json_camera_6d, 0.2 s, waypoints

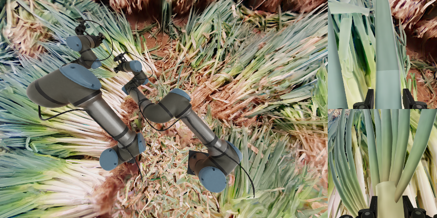R -424 -374 823, -77 -26 59, 54 -75 38, 36. L -515 -591 777, 7 -67 74, 80 -40 -44, 42. Camera 947, -7 -21 -98
{"right": {"position": [-0.424, -0.374, 0.823], "rotation": [-0.340, -0.611, -0.715, 0.543, -0.748, 0.381], "gripper": 0.036}, "left": {"position": [-0.515, -0.591, 0.777], "rotation": [-0.597, -0.620, -0.509, 0.799, -0.404, -0.445], "gripper": 0.042}}

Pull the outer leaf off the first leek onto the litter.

{"right": {"position": [-0.424, -0.374, 0.823], "rotation": [-0.341, -0.611, -0.714, 0.543, -0.748, 0.382], "gripper": 0.036}, "left": {"position": [-0.515, -0.591, 0.777], "rotation": [-0.597, -0.620, -0.509, 0.799, -0.403, -0.446], "gripper": 0.029}}
